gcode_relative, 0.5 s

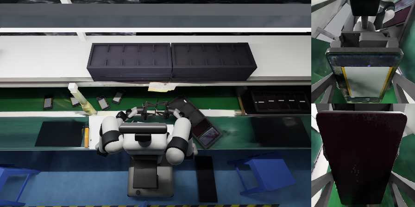R 350 -66 181, 29 95 -10, 56 -8 82, 77. L 325 -43 200, 10 -98 -15, -57 7 -82, 77. Camera -199 -39 1317, 46 -1 -89, -1 -100 1

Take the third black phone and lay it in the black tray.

T1 G91 G1 X-0.6 Y-2.6 Z-0.6 A-0.7 B0.4 C0.0 S63.9
T2 G91 G1 X0.9 Y3.9 Z0.4 A0.0 B0.5 C0.4 S90.0
